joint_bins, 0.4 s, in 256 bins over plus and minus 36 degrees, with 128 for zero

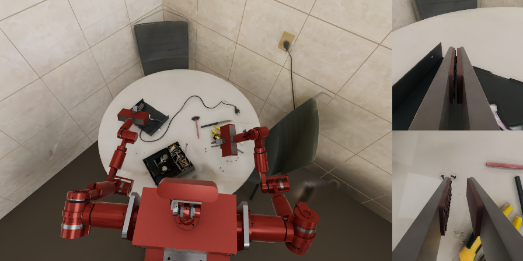R joints 144 -89 -103 -73 42 102 -76, 470 -102 89, 20 53 -82, 94 13 31, 15. L joints -112 -93 98 -77 2 31 -3, 719 363 73, 92 -13 -37, -13 -99 1, 1. Camera -119 -17 1225, 51 2 -86, 7 -100 3

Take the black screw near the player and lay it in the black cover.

128 128 128 128 128 128 128 38 126 129 124 148 128 110 129 0
